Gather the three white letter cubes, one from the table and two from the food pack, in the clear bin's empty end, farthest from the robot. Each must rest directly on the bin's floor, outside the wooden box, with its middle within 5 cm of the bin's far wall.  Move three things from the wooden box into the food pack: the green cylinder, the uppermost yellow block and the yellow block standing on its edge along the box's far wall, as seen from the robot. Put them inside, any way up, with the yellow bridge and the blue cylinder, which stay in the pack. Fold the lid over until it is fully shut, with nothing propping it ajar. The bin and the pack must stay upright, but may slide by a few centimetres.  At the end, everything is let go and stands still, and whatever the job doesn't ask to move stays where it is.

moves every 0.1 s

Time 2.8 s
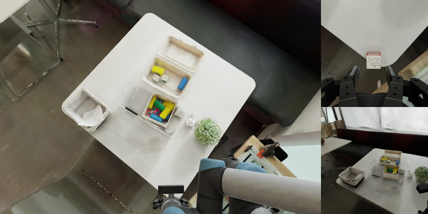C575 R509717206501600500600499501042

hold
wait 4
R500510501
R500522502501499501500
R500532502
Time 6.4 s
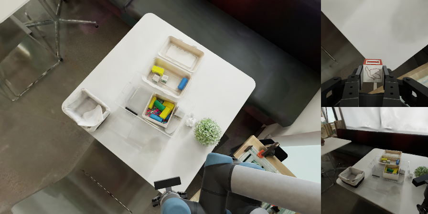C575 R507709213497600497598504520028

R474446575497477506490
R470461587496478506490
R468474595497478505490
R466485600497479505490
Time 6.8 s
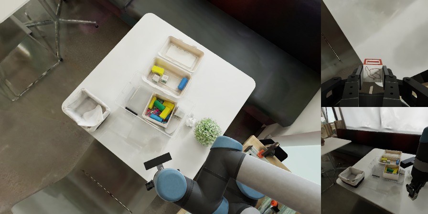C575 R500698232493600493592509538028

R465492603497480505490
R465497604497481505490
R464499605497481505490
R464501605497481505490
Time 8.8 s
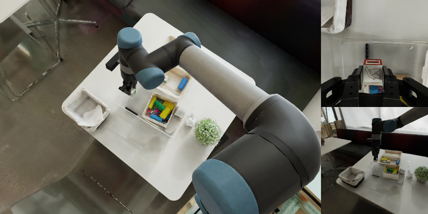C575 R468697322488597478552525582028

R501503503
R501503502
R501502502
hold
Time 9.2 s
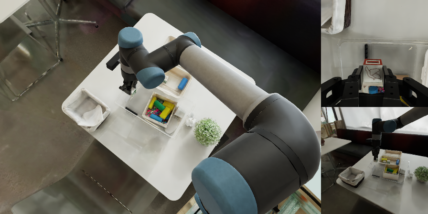C575 R468698323487597478552525582028

hold
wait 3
R498510497
R496520495499499499490
R492540491
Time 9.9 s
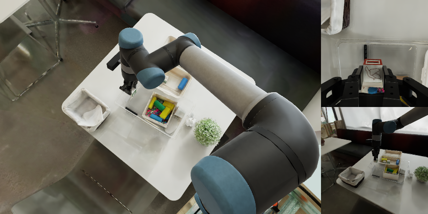C575 R468699323487597478552525582028

R489557487
R487567485
R486572483
R487565484
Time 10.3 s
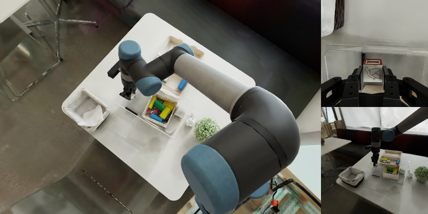C575 R466714320488597477552526582028

R489556486
R491543489
R493532491
R495521493
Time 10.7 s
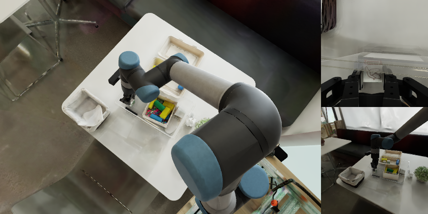C575 R463726318488597477552526582028

R497513494
R498507496
R498504496
R499502497
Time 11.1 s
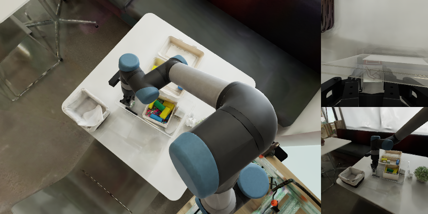C575 R463728317488597477552526582028

R499501497
R499501497
R499500498
hold
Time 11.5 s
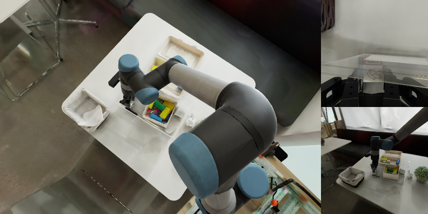C575 R463728317488597477551526582028

hold
hold
hold
hold
R500500501500500499515
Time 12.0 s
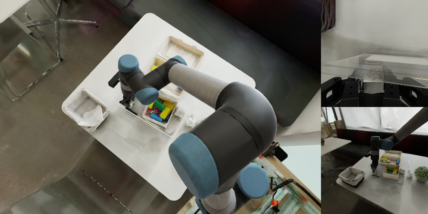C575 R463728316488597477551526582028

R500499501500500499515
R500499501500500500515
R500499501500500500515
R501491503501499501514
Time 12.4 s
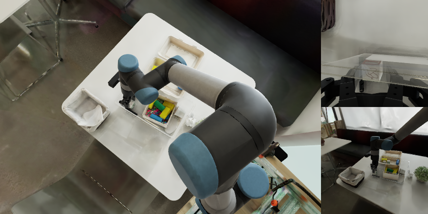C575 R463728316489597477552526582042

R503483504
R509465509504499502500
R515448514505498503500
R528433523508498505500
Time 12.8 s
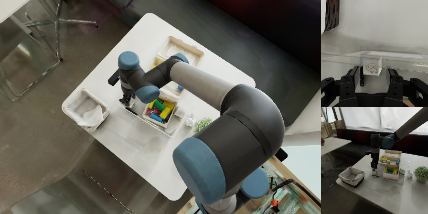C575 R464722318488597479550525583042

R539422529509497506500
R554426535511496507500
R565432539511496507500
R568448538511496506500
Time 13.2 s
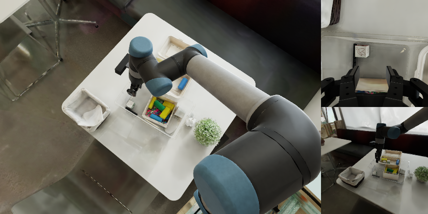C575 R475704326483598486547520586042

R568462536510497505500
R559476530508498504500
R550486525506498504500
R547493523505498503500
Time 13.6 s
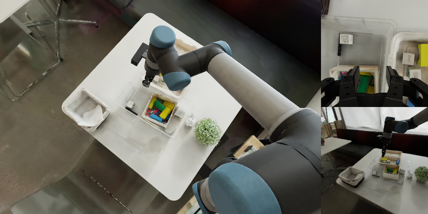C575 R489697333480598492544516588042

R545497522505498503500
R553505527506498504500
R561511533508498505500
R558523534509497505500
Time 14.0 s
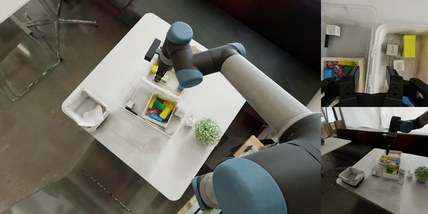C575 R501698340477597496542513590042

R553533534510497506500
R538543528510497506500
R524551523509497506500
R512548516508498505500
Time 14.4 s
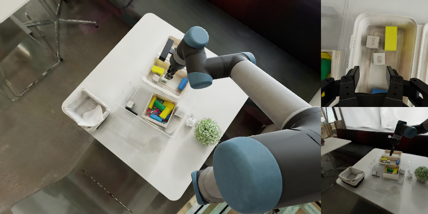C575 R511708347473596503539508592042

R504542510506498504500
R501529505504499502500
R500519502
R501511501
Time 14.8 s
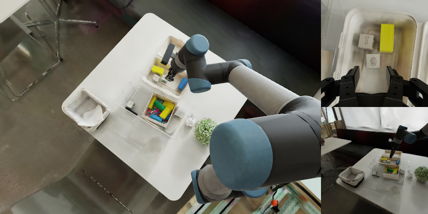C575 R512715349470595507538505593042

R501506500
R501503499
R501502499
hold
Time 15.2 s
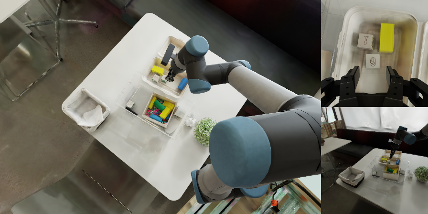C575 R512716349470595507538505593042

hold
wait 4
R496510502499499500500
R491521502499499499500
R488530503
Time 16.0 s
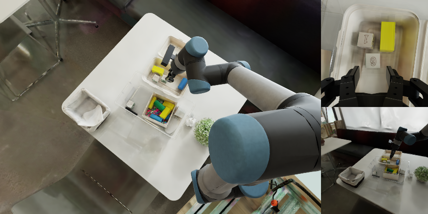C575 R511719349470595507537505593042

R486535504
R487532503
R489528503
R491519502
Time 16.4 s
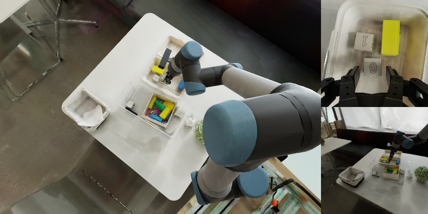C575 R509726349471595506537506593042

R494511502
R495506501
R497502501
R497500501
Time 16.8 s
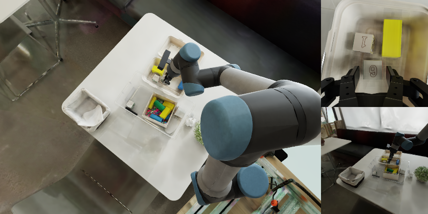C575 R508729350471595506537506593042

R498499501
R498499501
R498499501
hold
hold
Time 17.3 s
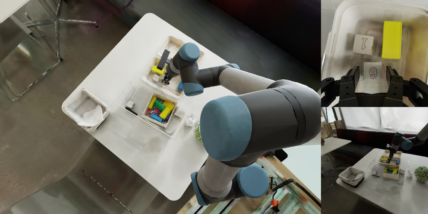C575 R507729350471596506537505593042

hold
hold
hold
R501500500499500500460
R501500500499500500460
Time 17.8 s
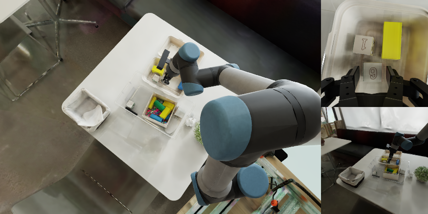C575 R507729350471596506537505593042

R501500500499500500460
R501499500
R501499500500500500468
R501499500500500500472
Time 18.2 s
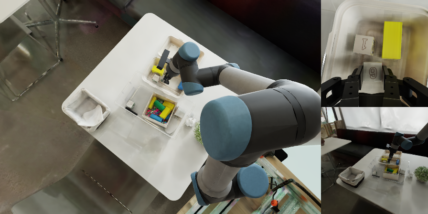C575 R507729350471596505537506593028

R501493500501500499472
R501486500501501499472
R500472500502502498490
R499459500503503498490
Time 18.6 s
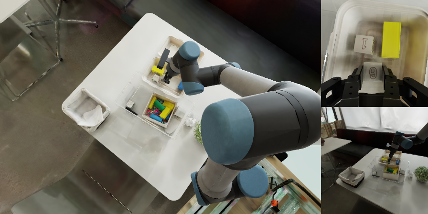C575 R508726350472596506537505593028

R495439497505505496490
R491423493507507495490
R482416486508508493490
R475413479509510492490
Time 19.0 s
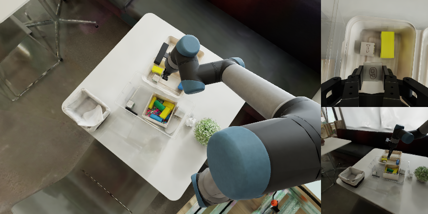C575 R507713349475596510541501591028

R467425471509510492490
R460438465510510492490
R461456465509509493490
R462470467508507494490
